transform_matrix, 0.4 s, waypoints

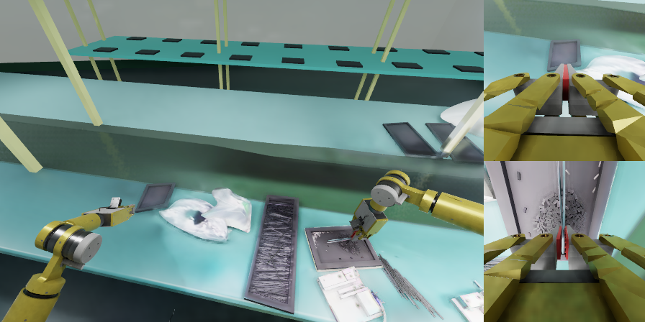R 506 -460 45, 4 -1 -100, 99 11 4, 4. L 556 426 170, 73 2 -69, 1 -100 -1, 0. Base. Camera 59 1 838, 76 0 -65, 0 -100 0
right matrix: -0.105 0.994 0.043 0.506 0.994 0.106 -0.011 -0.460 -0.016 0.041 -0.999 0.045; gripper: 0.004
left matrix: 0.686 0.012 0.727 0.556 0.000 -1.000 0.017 0.426 0.727 -0.011 -0.686 0.170; gripper: 0.000
base: 0.000 0.000 0.000

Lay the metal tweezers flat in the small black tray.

right matrix: -0.134 0.991 -0.004 0.479 0.991 0.134 -0.009 -0.447 -0.009 -0.005 -1.000 0.029; gripper: 0.000
left matrix: 0.686 0.013 0.728 0.556 0.000 -1.000 0.017 0.426 0.728 -0.012 -0.686 0.170
